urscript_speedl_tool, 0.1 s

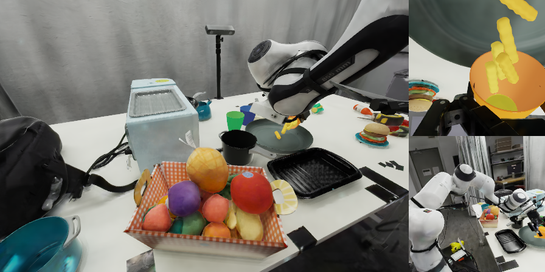R 344 288 598, 60 72 35, -51 1 86, 72. Camera 378, -1 52 85, 100 3 0

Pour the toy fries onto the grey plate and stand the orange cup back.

speedl(in_tool([-0.004, -0.001, -0.029, 0.01, -0.43, 0.02]), a=5)
rq_move(160)
